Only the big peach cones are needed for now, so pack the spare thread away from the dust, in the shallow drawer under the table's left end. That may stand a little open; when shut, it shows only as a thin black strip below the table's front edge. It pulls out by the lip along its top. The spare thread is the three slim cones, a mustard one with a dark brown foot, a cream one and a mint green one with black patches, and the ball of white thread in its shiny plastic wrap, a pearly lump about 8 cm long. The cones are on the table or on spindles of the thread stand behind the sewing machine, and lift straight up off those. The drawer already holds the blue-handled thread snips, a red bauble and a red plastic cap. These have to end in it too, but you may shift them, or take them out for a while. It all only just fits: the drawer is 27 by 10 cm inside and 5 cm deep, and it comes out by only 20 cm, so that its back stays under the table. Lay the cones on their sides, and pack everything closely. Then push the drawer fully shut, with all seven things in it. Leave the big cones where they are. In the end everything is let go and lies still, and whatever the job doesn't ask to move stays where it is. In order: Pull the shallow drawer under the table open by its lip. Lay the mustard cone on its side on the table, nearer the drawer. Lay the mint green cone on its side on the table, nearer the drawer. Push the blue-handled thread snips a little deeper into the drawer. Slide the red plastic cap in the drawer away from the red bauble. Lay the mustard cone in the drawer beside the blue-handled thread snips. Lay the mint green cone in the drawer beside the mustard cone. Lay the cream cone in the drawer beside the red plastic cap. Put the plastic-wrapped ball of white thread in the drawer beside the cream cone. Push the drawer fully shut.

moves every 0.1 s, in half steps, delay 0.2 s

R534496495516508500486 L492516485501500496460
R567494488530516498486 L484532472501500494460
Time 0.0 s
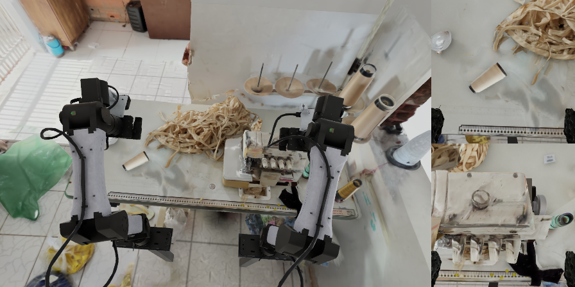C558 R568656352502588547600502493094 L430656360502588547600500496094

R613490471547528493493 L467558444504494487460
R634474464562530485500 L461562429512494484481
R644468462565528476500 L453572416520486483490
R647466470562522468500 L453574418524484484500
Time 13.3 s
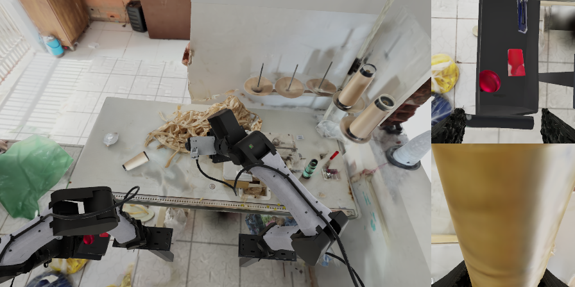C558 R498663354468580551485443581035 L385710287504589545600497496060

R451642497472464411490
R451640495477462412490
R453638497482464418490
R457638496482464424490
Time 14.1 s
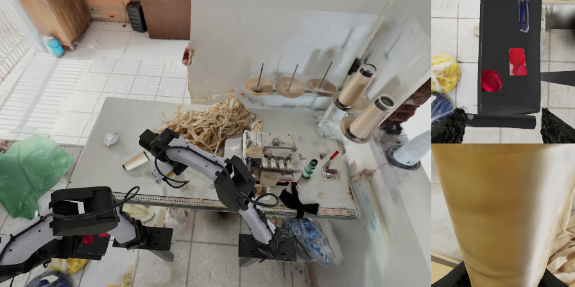C558 R471708356516595527432491573035 L385710287504590544600498496060

R521598495499496480490
R521588493499498480490
R519564493497498482490
R519546491497498482490
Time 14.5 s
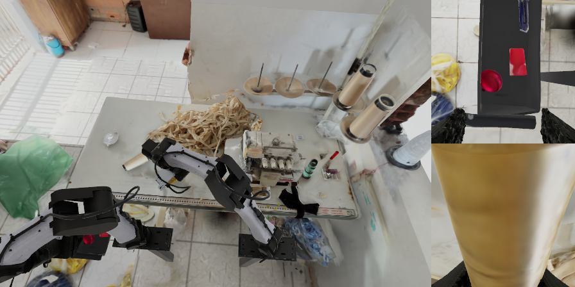C558 R473722356520594526430495572035 L385710287504590544600498496060

R519534491497498482490
R523532490497498482490
R525532488497498480490
R526532488497498480490
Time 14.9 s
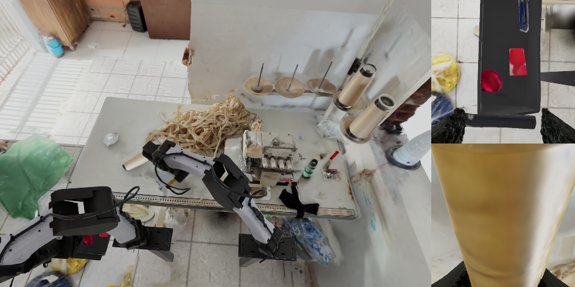C558 R472724356519594527430494571035 L385710287504590544600498496060

R526528486495498481490
R523518489496498484490
R517504493497500490490
R515500494497500492490
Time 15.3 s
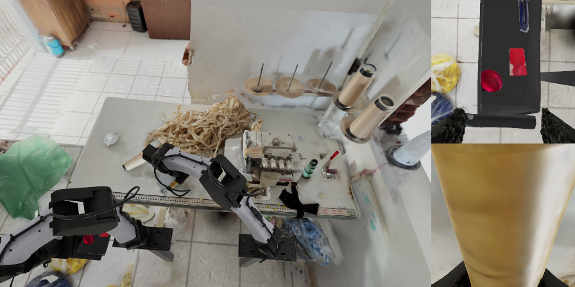C558 R473727355524593527429498571035 L385710287504590544600498496060

R515500494497500492490
R513502494497500494490
R509502495
R506502497
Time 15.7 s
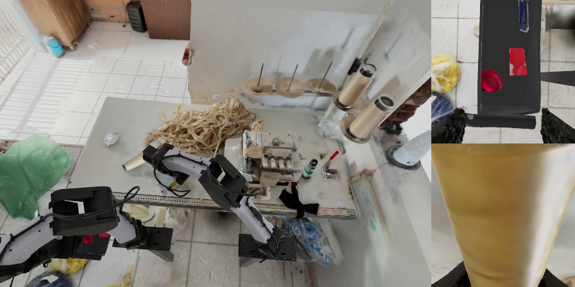C558 R474727355525593526429499571035 L385710287504590544600498496060

R504502497
hold
hold
hold
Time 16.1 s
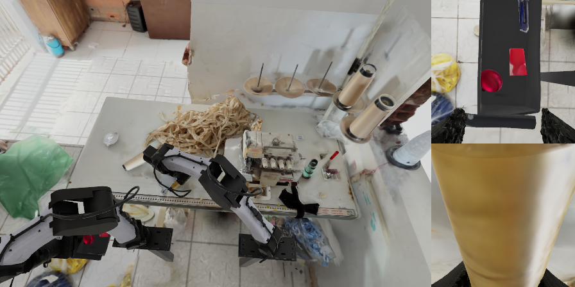C558 R475727355527593526429501571035 L385711287504590544600497496060

R500502500500500500522
R500502500500500500522
R498502500500500500520
R494498503
R492494503
R492494503
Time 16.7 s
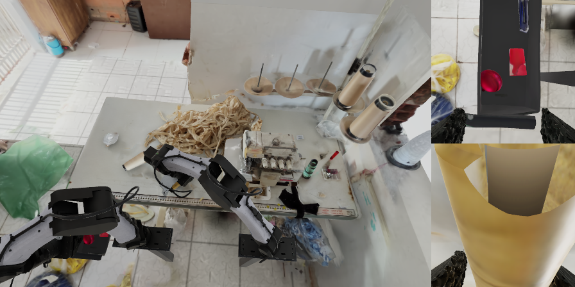C558 R476728354528593525429503571055 L385711287504589544600497496060

R492494503 L495508497495478497460
R492494503 L489518492491456493460
R492494503 L484532488484430488460
R492494503 L475540483478414491479
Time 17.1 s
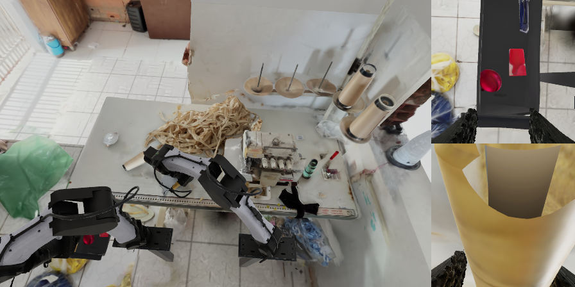C558 R476728354528593525429503571056 L385711287505589545600495500031

R492494503 L468542476471404492492
R494496503 L463542471467398495500
R496498503 L459542468467394493500
L456542466467392495500
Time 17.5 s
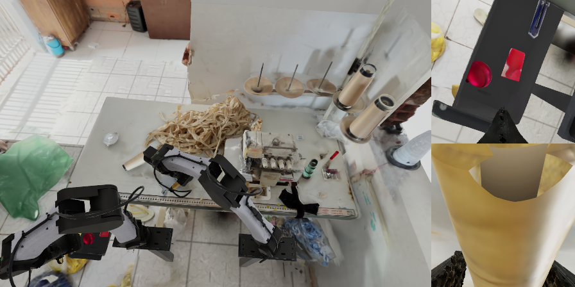C558 R475728354528593525429502571056 L387718288500593538589483542000

L454542462465392495500
L454540462463390497500
L454538462464390499500
L454540462464390499500
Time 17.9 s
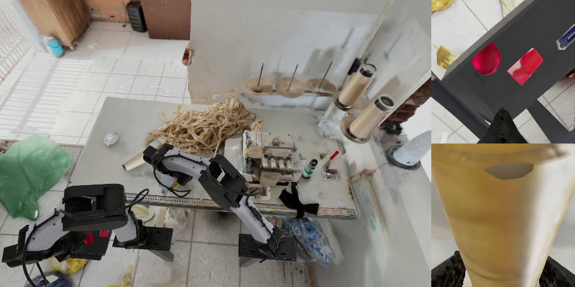C558 R475727355527593526429501571056 L387726287498597524557481580000

L452544463468398501500
L452550465470406502500
L457560470475432508500
L458566474480454513500
